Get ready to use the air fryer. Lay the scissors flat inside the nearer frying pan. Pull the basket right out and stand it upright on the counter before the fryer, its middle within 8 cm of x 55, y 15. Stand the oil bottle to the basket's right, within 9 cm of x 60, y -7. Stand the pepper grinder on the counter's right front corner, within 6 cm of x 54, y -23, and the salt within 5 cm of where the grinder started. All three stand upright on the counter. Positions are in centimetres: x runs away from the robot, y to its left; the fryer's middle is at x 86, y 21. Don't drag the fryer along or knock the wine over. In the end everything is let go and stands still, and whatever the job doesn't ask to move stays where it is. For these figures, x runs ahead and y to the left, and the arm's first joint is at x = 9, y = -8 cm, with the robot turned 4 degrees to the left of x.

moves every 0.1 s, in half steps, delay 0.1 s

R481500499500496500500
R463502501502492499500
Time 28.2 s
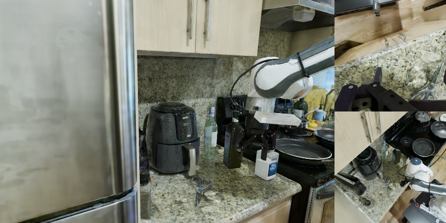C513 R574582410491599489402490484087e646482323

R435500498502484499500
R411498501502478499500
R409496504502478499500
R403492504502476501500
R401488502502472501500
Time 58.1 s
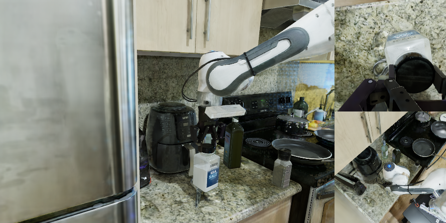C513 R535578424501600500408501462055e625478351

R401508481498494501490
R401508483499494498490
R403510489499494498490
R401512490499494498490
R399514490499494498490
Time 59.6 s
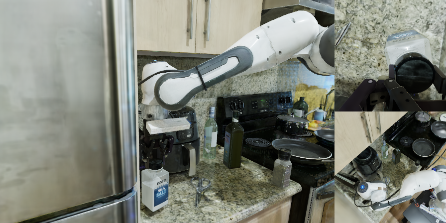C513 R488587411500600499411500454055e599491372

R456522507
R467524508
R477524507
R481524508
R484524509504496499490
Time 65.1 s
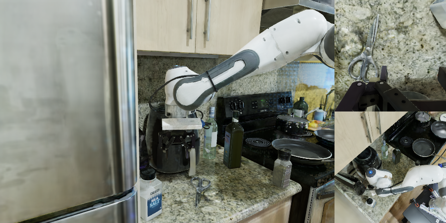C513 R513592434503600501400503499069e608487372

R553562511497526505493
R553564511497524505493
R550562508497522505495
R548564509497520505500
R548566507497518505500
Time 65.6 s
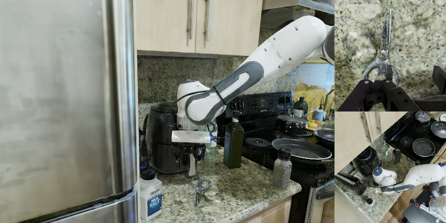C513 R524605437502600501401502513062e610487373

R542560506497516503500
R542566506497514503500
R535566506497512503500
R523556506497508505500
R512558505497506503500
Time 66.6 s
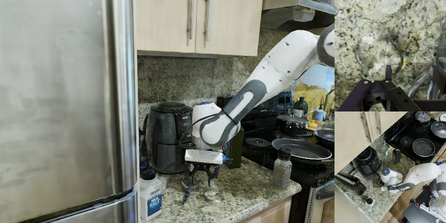C513 R537624439501600500403501523063e609488377

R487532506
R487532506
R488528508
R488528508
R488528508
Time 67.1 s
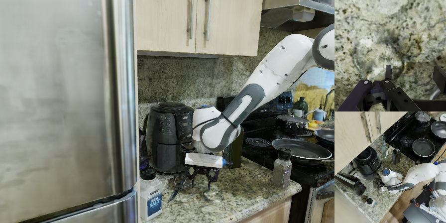C513 R537627439501600499403501523063e608489378

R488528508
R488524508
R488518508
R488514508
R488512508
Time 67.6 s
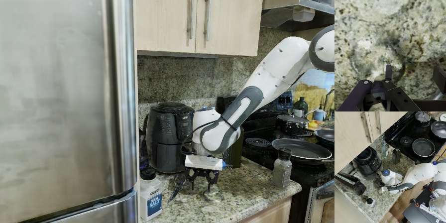C513 R537629439501600499403501523063e607490380

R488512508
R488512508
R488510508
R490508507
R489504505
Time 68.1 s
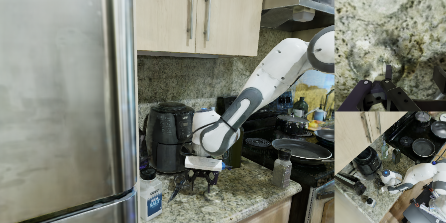C513 R536630439501600499403501524063e607491380

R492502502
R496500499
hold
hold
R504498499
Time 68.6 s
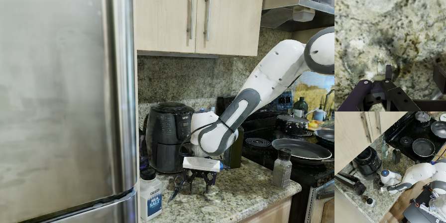C513 R535631440500600499403501524063e606492381

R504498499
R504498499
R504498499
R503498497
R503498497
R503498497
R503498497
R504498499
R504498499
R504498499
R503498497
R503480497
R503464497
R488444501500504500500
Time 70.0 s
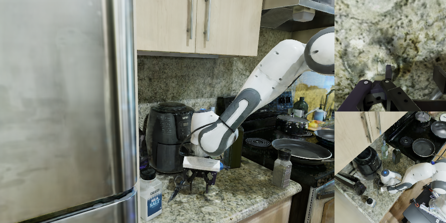C513 R535630440500600499403500524063e607491381

R474428504500508500500
R446432508498514501500
R424442510498520501500
R421460509496518499500
R411490510496518499500
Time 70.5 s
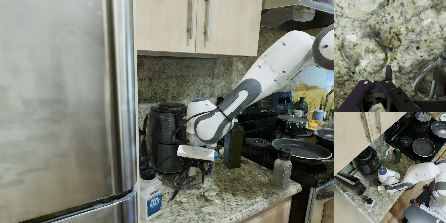C513 R528618442500600501405500530063e607490379

R407516511496518499500
R422530511496514499500
R437548512496512499500
R450552515498510499500
R459552516497508497500
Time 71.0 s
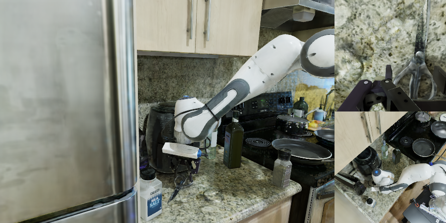C513 R517620442499600499408500538063e602494382

R467540516
R474536512
R482532510
R486530508
R486530508
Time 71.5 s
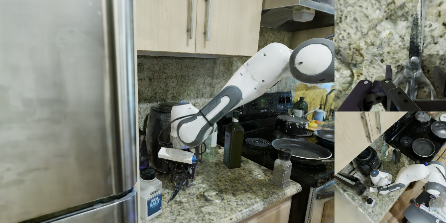C513 R515626443500600498408501540063e598498385

R484526509
R483528507
R481528508
R482528510
R482524510
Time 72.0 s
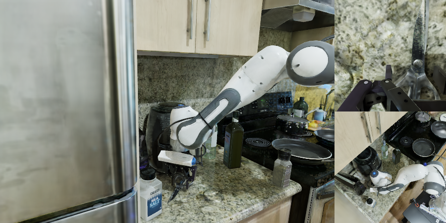C513 R515628443501600497408502540063e597499386

R482520510
R482516510
R482512510
R480512510
R483512507
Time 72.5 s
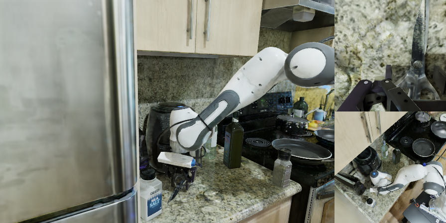C513 R514630444501600498408502540063e596501387

R489510505
R495506504
hold
hold
R502496499
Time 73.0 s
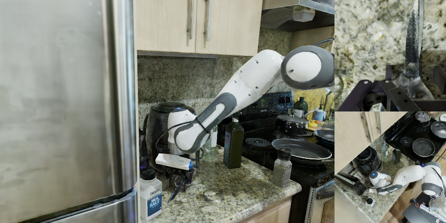C513 R513631445501600499408501540063e594502387

R501496498
R501498498
R501498498
R501498498
R501498498
R501498498
R501498498
R501498498
R501498498
R501498498
R501498498
R501498498
R501498498
R501498498
R501498498500500500460
R501498498500500500460
R503498497500500500460
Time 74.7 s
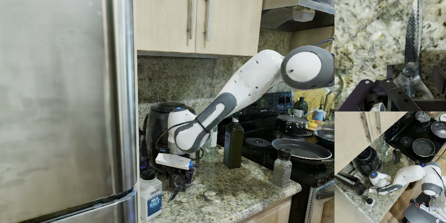C513 R512631445501600499408501540056e595502387

R503498497500500500460
R504498499500500500460
R503500503501502502467
R504500505501502502467
R504500505501502502467
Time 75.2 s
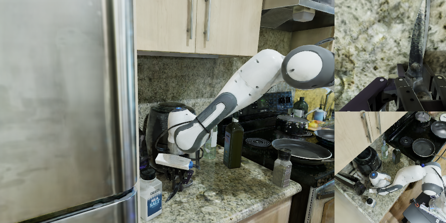C513 R512631444501600499408501540032e595502387

R504500505
R501500504
R501500504
R501500504
R498488492
R494478479
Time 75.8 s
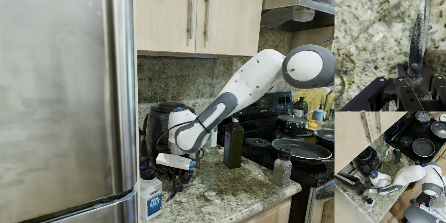C513 R513631444500600499409501541032e595501386

R489458457
R486442437
R483440430
R487446429
R494464445
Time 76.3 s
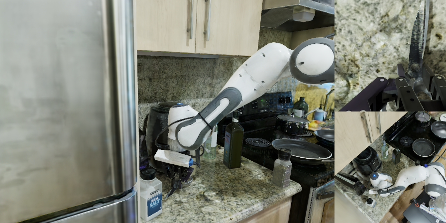C513 R511624439498600501409498541031e597498383

R501480462496500495490
R505490474496500495490
R504496478494500495490
R503496480494500495490
R501494481494500495490
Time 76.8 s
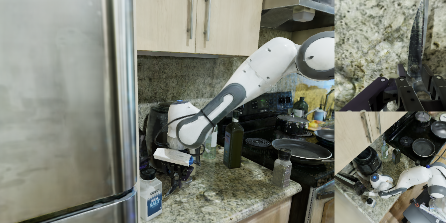C513 R511622435498600501409498541030e598495380

R497494484
R495492489
R494494493
R494498500
R495500504
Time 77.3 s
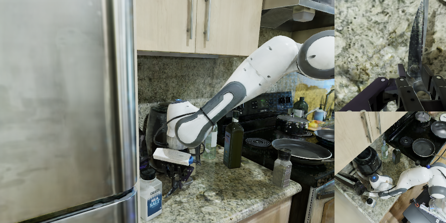C513 R511621433500600499409501541030e598495379

R497502505
R497504505
R499504502
R499506502
R499506502
R499506502
R499504502
R499504502
R499502502
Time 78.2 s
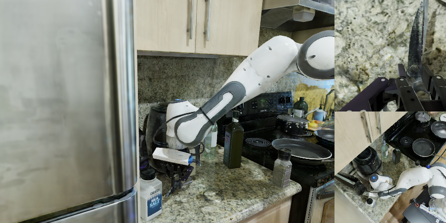C513 R511621433500600499409501541030e598495379

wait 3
R512494490
R524488476
R549476462
R571464450502496499490
R578456448
R589448455
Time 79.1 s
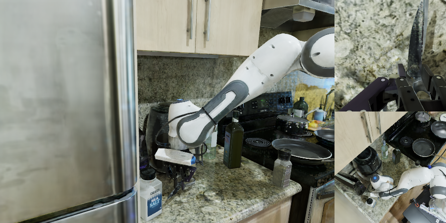C513 R514620430501600498409502541030e601493377

R598444465
R605444473
R608444485503496503490
R610444490503496503490
R609446495
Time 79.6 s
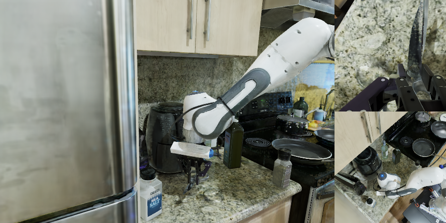C513 R528611427501600498408502540030e611485368

R609446501
R610448505502496501490
R609450508
R607452510502494499490
R606452512
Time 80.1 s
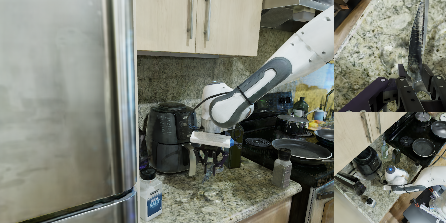C513 R545603430500600498408501538030e622480360

R604454513
R603456516501496502490
R601458518501494502490
R599460519502494501490
R598462521502494501490
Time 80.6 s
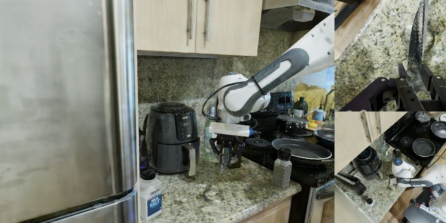C513 R561595436501600498407501536029e630478353

R598464521
R596464522502494499490
R597466525502494499490
R598468527502492499490
R596470530502492499490
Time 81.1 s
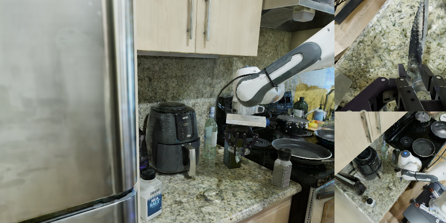C513 R579589444499600498406500533029e635477349

R597470532503492497490
R598470534503492497490
R596470536503492495490
R597472540503492495490
R597472544503492495490
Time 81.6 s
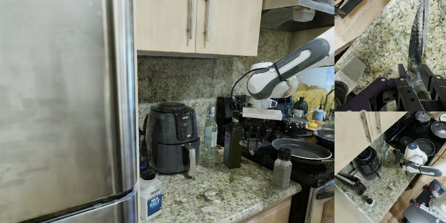C513 R594584451498600498405499530029e639477347

R597474544503492495490
R595476547503490495490
R596480549502490493490
R594484549502490493490
R594488551502490493490
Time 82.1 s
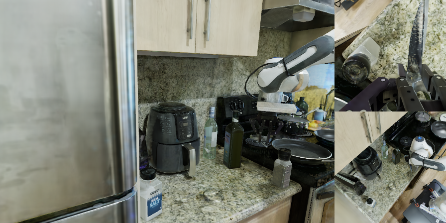C513 R609580459497600499404498527029e640477348

R595492553500490494490
R596494555500490492490
R594496558500490492490
R594498558500490492490
R592498558500490492490
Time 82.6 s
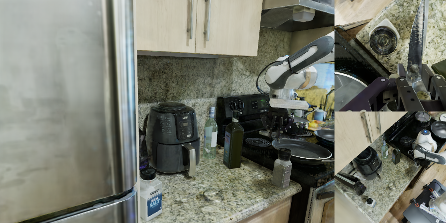C513 R624579468497600500402498522029e640478353

R592502558498490494490
R592504558498490494490
R590506557499492496490
R586510558499492496490
R582512559498492499490
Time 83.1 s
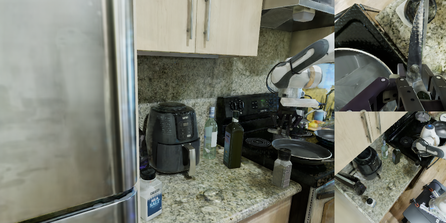C513 R641579477500600500401500517029e639479361

R580514560498492499490
R581520562498490499490
R583524563499490498490
R583526561499492498490
R583530561499492498490
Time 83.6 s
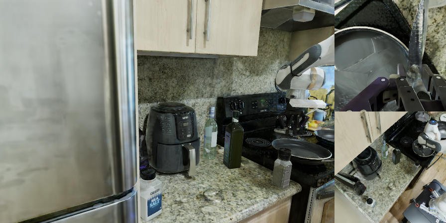C513 R655582487499600500401500511029e638482372

R581534564499492498490
R581538562499492498490
R579546562499492498490
R576552561499492498490
R571552558499494498490
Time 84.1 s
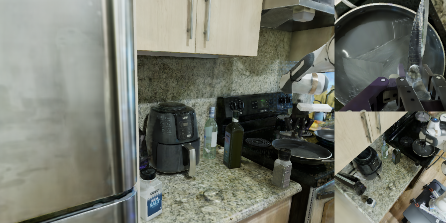C513 R669589496499600499400499507029e638487385

R566562554501494498490
R558566549501494498490
R544554541503494497490
R531552535505496496490
R519548528505498496490
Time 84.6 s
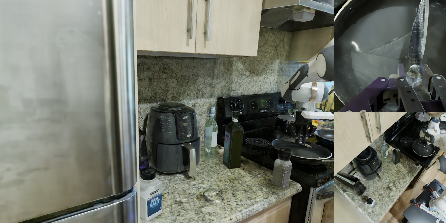C513 R679600502499600497400499503029e639494396

R511540522505498496490
R510536518506500498490
R511532516506500498490
R513528515506500498490
R512524513506500498490
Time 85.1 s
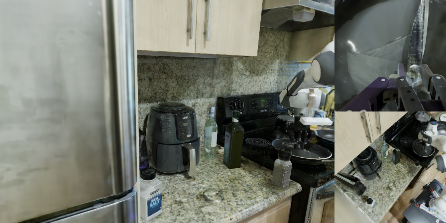C513 R679607503500600496400500503029e639498400

R510520514508500498490
R510518512508500498490
R510518512506500498490
R509520508506500498490
R509516508506500498490
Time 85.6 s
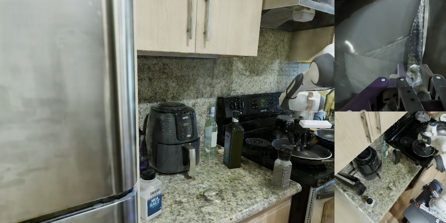C513 R679611504500600496400500503029e639499402

R509512508506500498515
R509508508506500498515
R509508508506500498515
R508508506506500498510
R508508506
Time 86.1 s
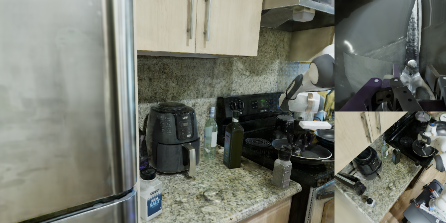C513 R680612505500600497400500503044e639499402

R507508502
R504506499
R501504498
hold
hold
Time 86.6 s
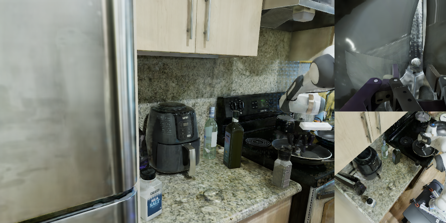C513 R681613505501600499400501503044e640499402

hold
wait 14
R499482498
R499464498
R499434498501498502512
R496412495501496502512
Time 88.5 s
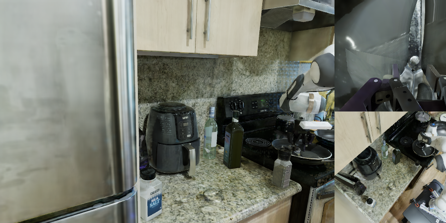C513 R680610506500600501400500503046e640497400

R476396488507490502519
R454388486513484502509
R422394477520478504518
R399404467525474507511
R385414463531470505519
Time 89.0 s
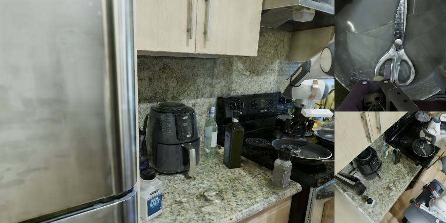C513 R673592507497599510400498495070e640490390

R381422458533470507510
R379428452533470507512
R378430448534472509500
R380430446532474509500
R380430446530476510500
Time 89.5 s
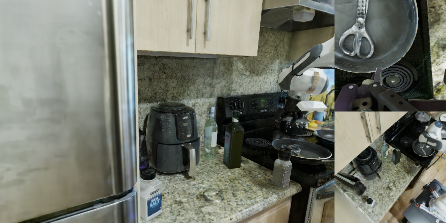C513 R651576502490595529403498474087e639481369

R380430448528478510500
R381430452526480509500
R392438461521484508500
R404446470517488508500
R415454479515492508500
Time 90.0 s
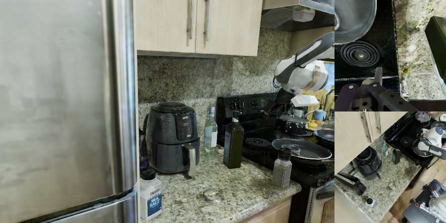C513 R628563493481589542408500460087e640478351

R416460490511494507500
R413464494509496508500
R413466501509498508500
R410470506507500508500
R411476510506502507500
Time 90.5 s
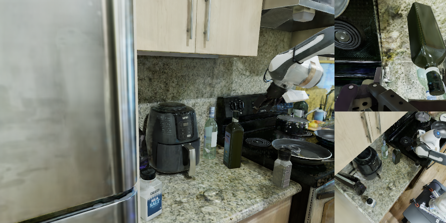C513 R611554490476585547412502453087e640478344

R422482513504502507500
R434490517502504506500
R446496522502504506500
R456500528499504504500
R461504530499506504500
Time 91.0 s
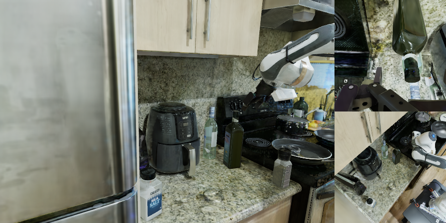C513 R599552490474583549413502451087e639477344

R468504532499506504500
R473508535499506504500
R477510536499506502500
R479512535499506502500
R477512536499506504500
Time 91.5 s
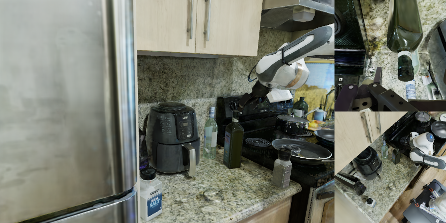C513 R595553491474583550413502450087e638477346

R477512536499506504500
R481510533497506505500
R484506532497506505500
R486502529497506505500
R487500527497506505500
